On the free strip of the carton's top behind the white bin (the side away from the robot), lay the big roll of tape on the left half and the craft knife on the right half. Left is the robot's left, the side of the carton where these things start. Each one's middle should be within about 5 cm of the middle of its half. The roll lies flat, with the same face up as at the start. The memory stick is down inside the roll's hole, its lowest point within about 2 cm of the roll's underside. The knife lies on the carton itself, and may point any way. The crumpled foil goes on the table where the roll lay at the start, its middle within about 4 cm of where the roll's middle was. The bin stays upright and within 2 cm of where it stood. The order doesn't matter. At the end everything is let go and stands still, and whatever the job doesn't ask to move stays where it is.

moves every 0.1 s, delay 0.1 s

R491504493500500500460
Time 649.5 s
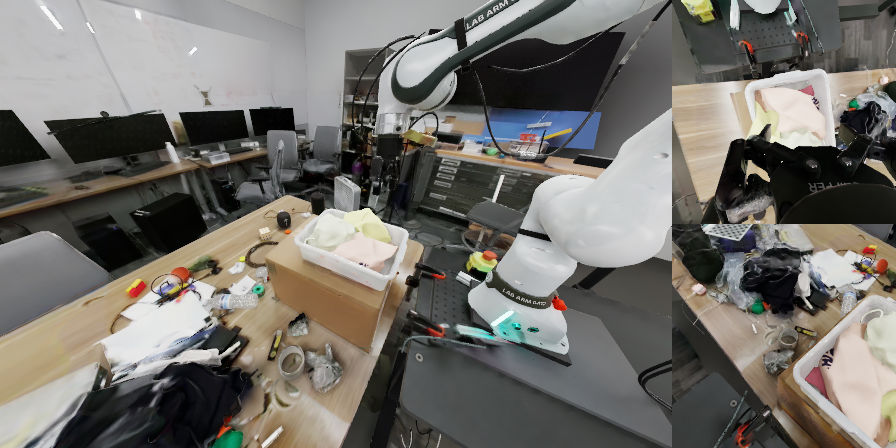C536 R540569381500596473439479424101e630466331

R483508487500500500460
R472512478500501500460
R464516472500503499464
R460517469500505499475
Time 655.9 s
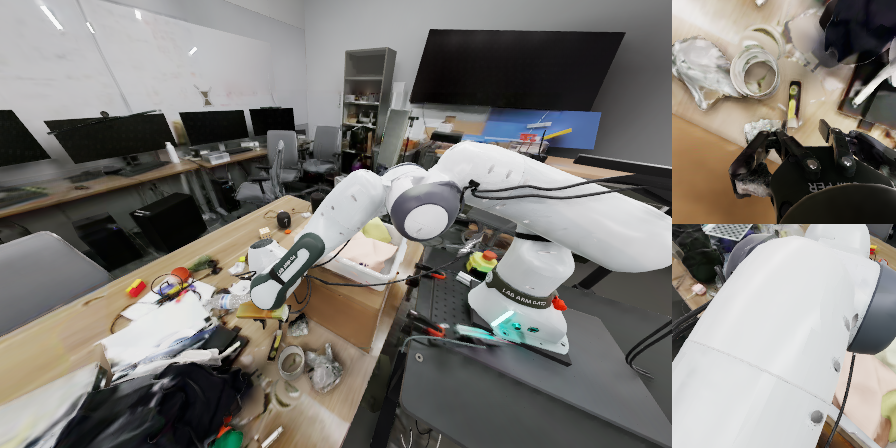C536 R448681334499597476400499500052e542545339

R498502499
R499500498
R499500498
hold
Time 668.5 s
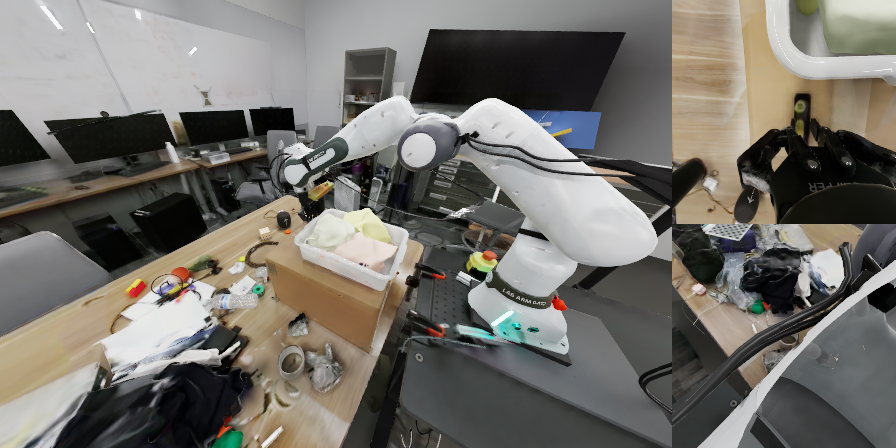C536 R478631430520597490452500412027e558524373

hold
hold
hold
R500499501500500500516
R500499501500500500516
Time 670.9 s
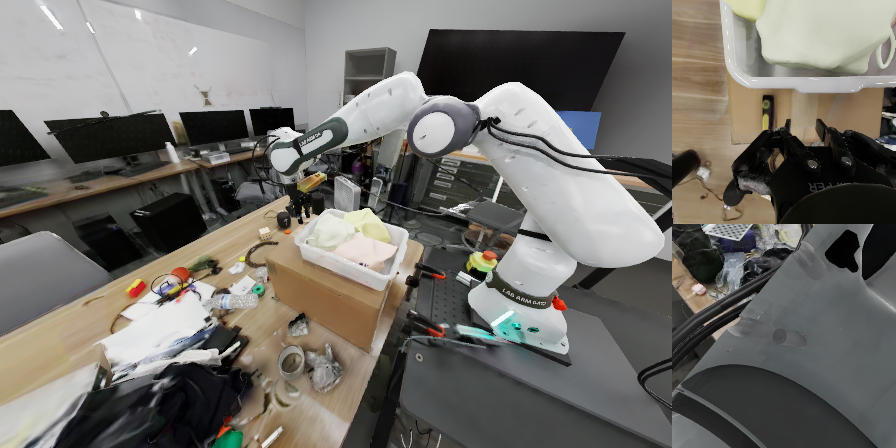C536 R469617413520597489454500411043e557515366

R483505460
R485504466
R483504464
R482504462
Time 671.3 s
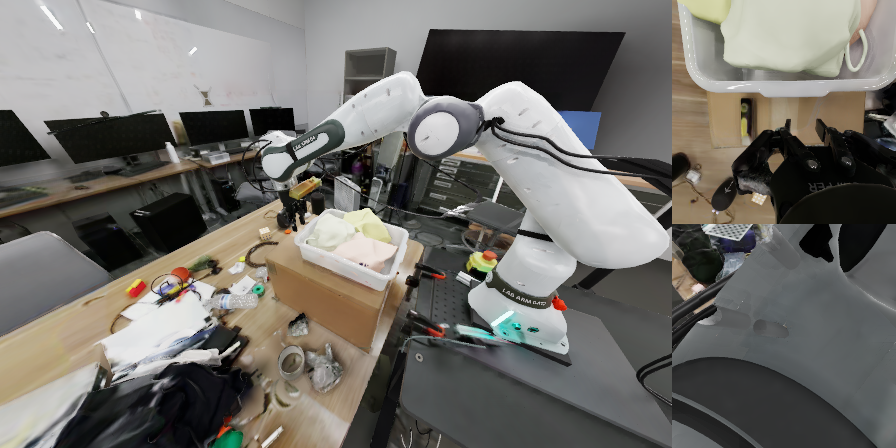C536 R465617402521597489454500411043e555515362

R479505458
R482505465
R481506464
R480507463501503500500
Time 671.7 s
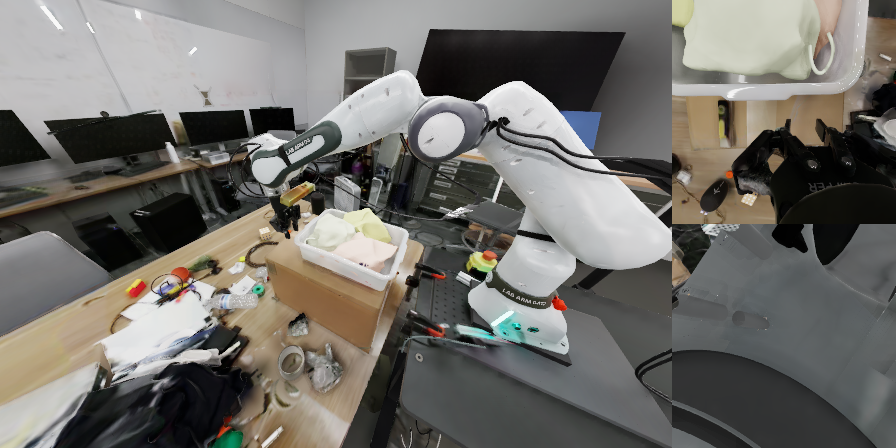C536 R460617391521597489454500411043e554515358

R477508459501503500500
R480508466500503500500
R478510465500502501491
R477511464500501501491
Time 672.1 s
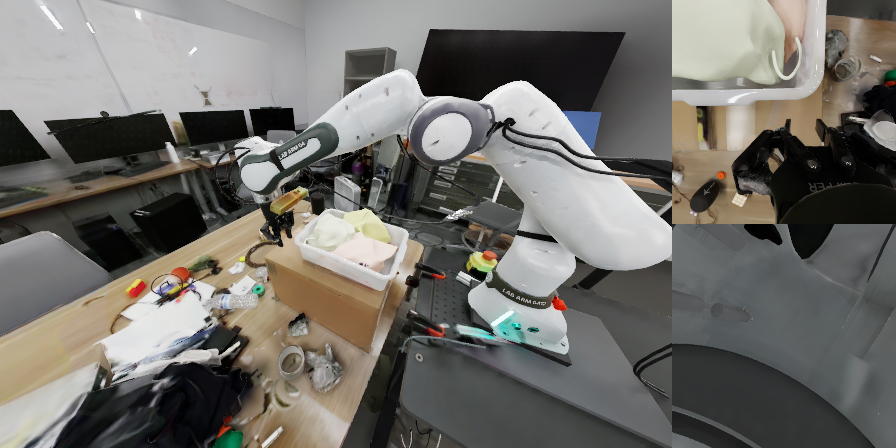C536 R457617380521597490455501411041e552515353

R474513460500501501493
R476512467
R478515464500499502500
R480517463500496502500
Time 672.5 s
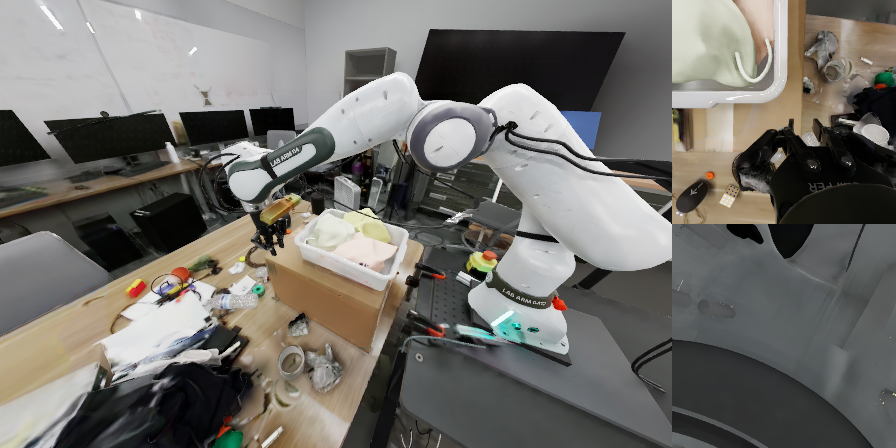C536 R452619368521597490457500410033e550517349

R480519459500495503500
R482517466501495503500
R485521466501493503500
R488523465501490503500
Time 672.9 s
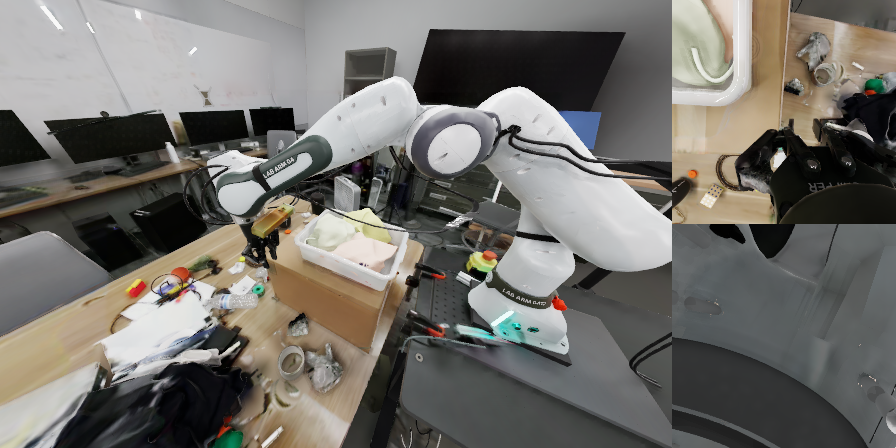C536 R449622356520598490463499407033e548518345

R490527462501487504500
R493524471501488503500
R497526471502486503500
R499528470502485504500
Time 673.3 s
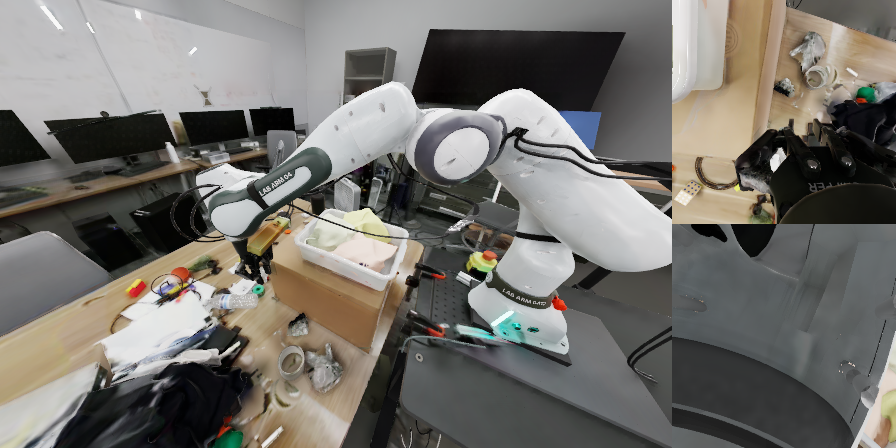C536 R448627345518598492473497404033e548519341

R501531467502484504500
R502526473501486503500
R505526472501486503500
R505527472501485504500
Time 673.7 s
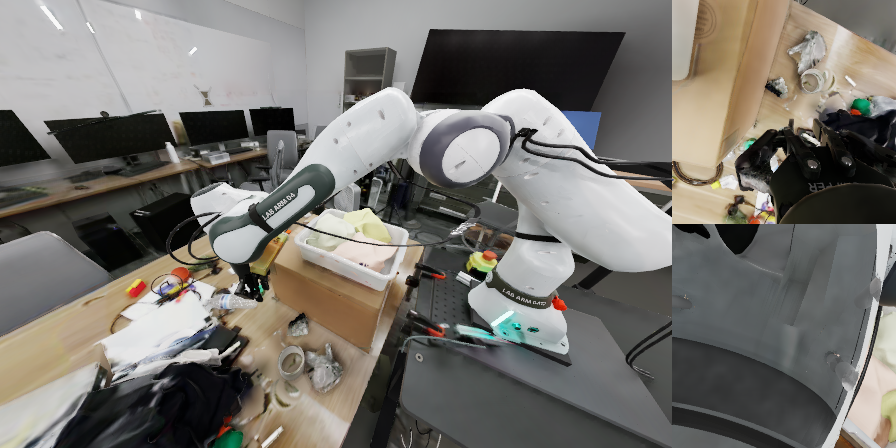C536 R449634335517598494487496401033e547519338

R506530469501484505500
R506525474502486504500
R507525473502486504500
R507525471502485504500
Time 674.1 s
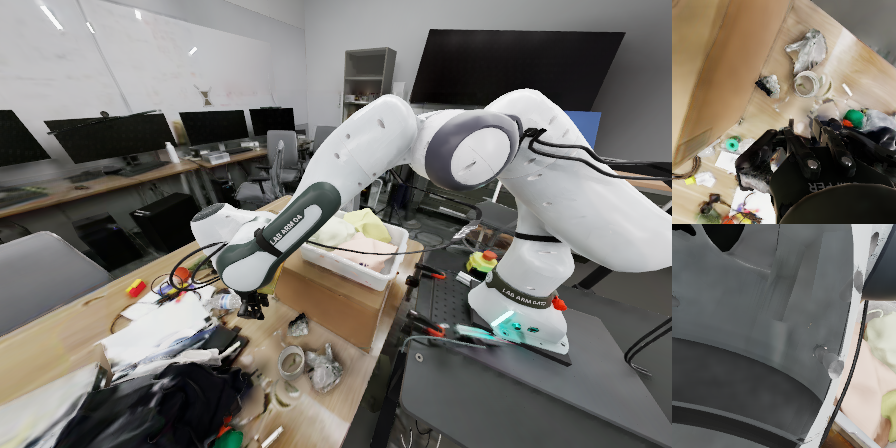C536 R451641325514599496501496400033e547519334

R507527468501484504500
R506523474501486503500
R505525473501486504500
R504528472501485504500
